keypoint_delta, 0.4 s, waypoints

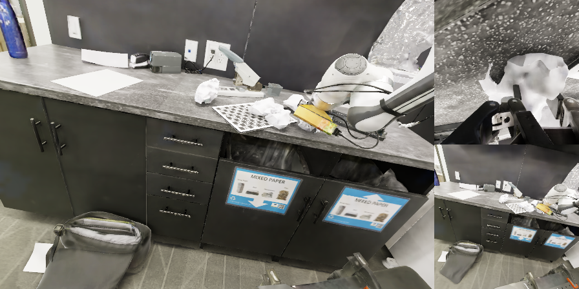R 429 317 789, 21 75 63, -85 -18 50, 36. Camera 347, 9 53 84, 99 -17 0

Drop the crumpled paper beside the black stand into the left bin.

R500444480469495517530507481
